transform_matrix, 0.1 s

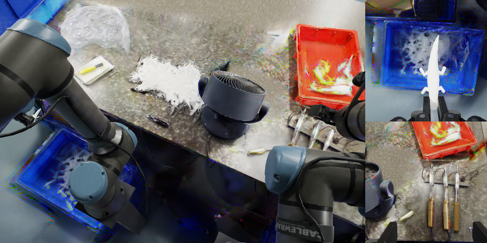R 379 -298 424, 48 3 -87, 3 -100 -1, 88. L 107 706 9, 0 0 -100, 9 -100 0, 12. Camera -69 -102 1022, 42 21 -88, 45 -89 0
right matrix: 0.875 0.029 0.484 0.379 0.018 -0.999 0.027 -0.298 0.484 -0.015 -0.875 0.424; gripper: 0.088
left matrix: 0.996 0.087 0.001 0.107 0.087 -0.996 -0.001 0.706 0.001 0.001 -1.000 0.009; gripper: 0.012

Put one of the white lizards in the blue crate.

left matrix: 0.996 0.088 0.003 0.108 0.088 -0.996 -0.001 0.706 0.003 0.002 -1.000 0.009; gripper: 0.003
